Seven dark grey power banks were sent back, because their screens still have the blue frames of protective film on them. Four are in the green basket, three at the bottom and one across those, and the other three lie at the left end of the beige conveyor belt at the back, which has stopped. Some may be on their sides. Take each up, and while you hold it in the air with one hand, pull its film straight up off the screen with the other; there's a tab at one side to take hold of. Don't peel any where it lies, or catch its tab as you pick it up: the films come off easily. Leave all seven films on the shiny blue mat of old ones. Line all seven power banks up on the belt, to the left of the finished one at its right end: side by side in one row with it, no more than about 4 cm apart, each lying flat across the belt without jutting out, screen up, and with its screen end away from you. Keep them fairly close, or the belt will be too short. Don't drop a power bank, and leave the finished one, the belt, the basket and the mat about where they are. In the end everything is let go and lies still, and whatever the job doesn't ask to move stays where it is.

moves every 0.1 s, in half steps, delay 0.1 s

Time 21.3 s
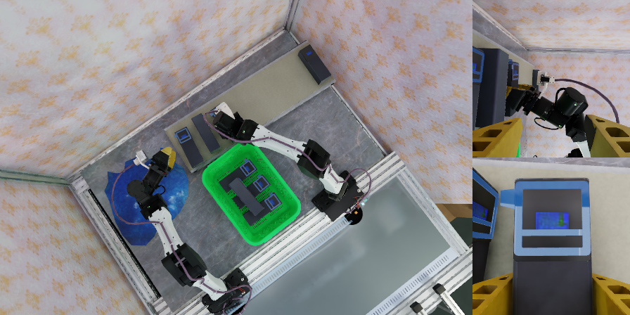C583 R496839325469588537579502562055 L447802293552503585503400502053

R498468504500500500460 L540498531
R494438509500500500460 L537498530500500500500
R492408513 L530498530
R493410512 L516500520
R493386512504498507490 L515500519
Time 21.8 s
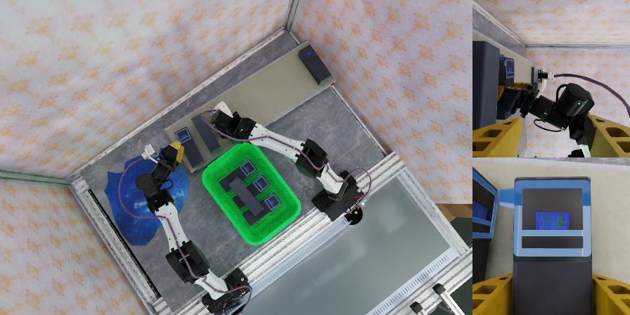C583 R496838325473590534579500562055 L455801299554503584504400502053

R492360510508496512490 L519502521499498498500
R492334510509496513490 L524500525
R490340514512496518490 L521500520
R486348522519498524490 L511500512
R480334528522498529490 L511500512
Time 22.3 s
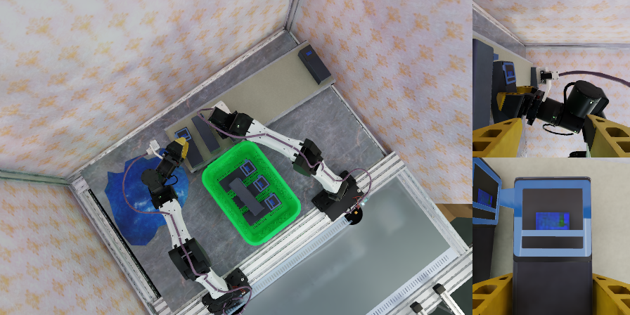C583 R497833323480594527577498563055 L459802302554503584504400501053

R479342529522500529490 L505500511
R476346528523500530490 L506500508
R476358528525500534490 L503500505
R478350515523492530490 L510500510
R481352515523492530490 L510500510
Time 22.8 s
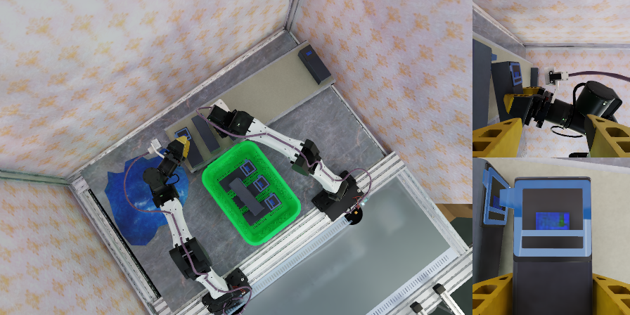C583 R497829323481595526577498564055 L460802303554504584504400502053

R479352519523494530490 L508500509
R478358525525496534490 L506500505
R476362526525498534490
R475344512525490534490 L508500509498500497500
R475344512524490535490 L508500509
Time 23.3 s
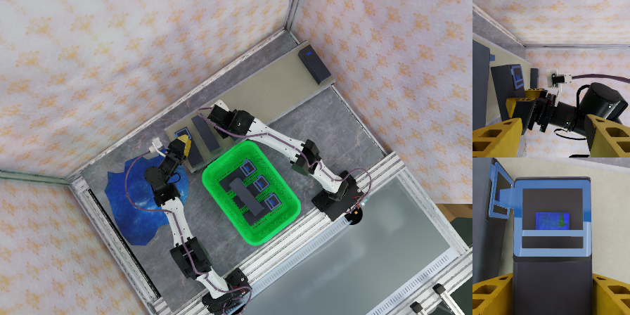C583 R497827322481595525574498567055 L461802304553504584504400502053

R476352514522492533490 L509500506
R474372491519480531490 L513500508
R479384469516470528490 L515498512
R480388467516472528490 L515498512
R479380461516470530490 L519498514
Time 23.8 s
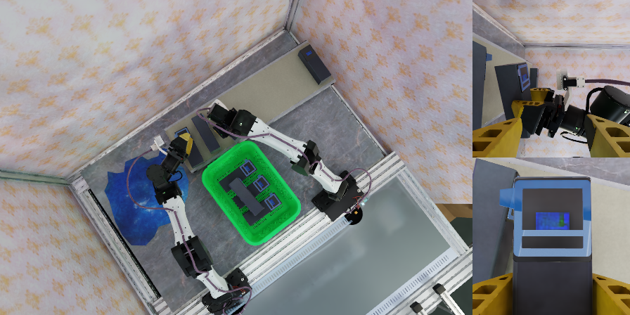C583 R496824321478595523568498573055 L463801306554504584504400502053

R476358475519478538490 L511500509
R473338492522484543490 L506500505
R476332504523492545490
R475334502521492546490
R475334502521494546490
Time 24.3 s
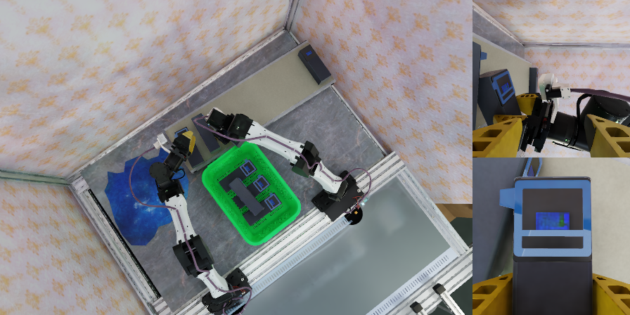C583 R496828316481596518561497579055 L465801308554504584504400502053

R475334502521494546490
R475336502521494546490
R476346504520496544490
R480368492518490536490 L506500505
R484400491512492528490 L508500504
